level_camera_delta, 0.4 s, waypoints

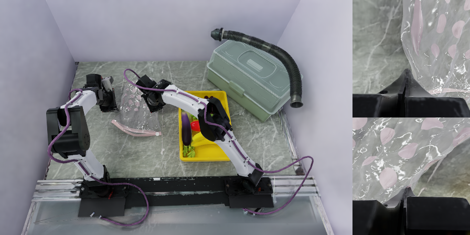R -93 892 573, -20 89 41, 87 -3 50, 0. L -278 883 567, 22 86 47, 96 -28 5, 0. Camera 942, 1 86 51, 100 -1 0

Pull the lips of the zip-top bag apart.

R486484514509481510500 L495492495503485501501
